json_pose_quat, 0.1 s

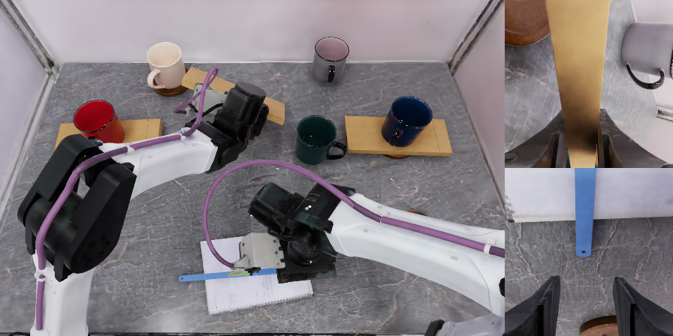R 169 -125 57, 0 -2 -100, 99 11 0, 36. L 501 -17 95, 85 -9 -51, 45 -37 81, 16. Camera 1 -5 718, 49 0 -87, 0 -100 -1
{"right": {"position": [0.169, -0.125, 0.057], "rotation": [0.006, 0.668, 0.744, -0.005], "gripper": 0.036}, "left": {"position": [0.501, -0.017, 0.095], "rotation": [0.310, 0.731, 0.471, 0.385], "gripper": 0.016}}

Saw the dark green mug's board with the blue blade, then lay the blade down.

{"left": {"position": [0.560, -0.042, 0.131], "rotation": [0.432, 0.598, 0.553, 0.387], "gripper": 0.000}}
